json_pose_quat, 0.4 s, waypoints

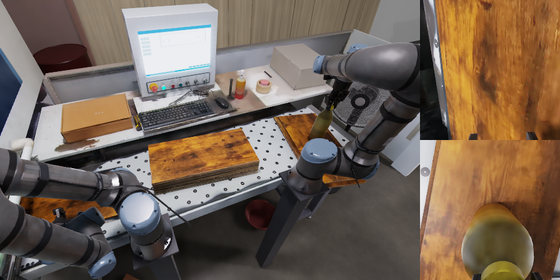R 262 -686 287, 1 0 -100, 0 -100 0, 40. L 253 688 88, 78 19 -60, -61 5 -79, 40. Camera -390 272 978, 67 -27 -70, -37 -93 0
{"right": {"position": [0.262, -0.686, 0.287], "rotation": [0.000, 1.000, -0.002, 0.004], "gripper": 0.040}, "left": {"position": [0.253, 0.688, 0.088], "rotation": [0.379, -0.647, 0.616, -0.241], "gripper": 0.040}}

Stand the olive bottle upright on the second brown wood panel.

{"right": {"position": [0.262, -0.686, 0.317], "rotation": [-0.001, 1.000, -0.001, 0.000], "gripper": 0.066}}
